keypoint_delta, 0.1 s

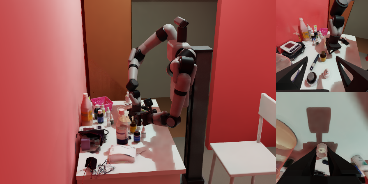R -20 838 1702, -10 99 -9, 71 1 -70, 29. L 17 714 1552, -57 23 79, 81 0 58, 84. Camera 857, 0 34 94, 100 0 0

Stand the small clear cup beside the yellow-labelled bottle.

R501502495488500508509499488 L500500500504500503496500497
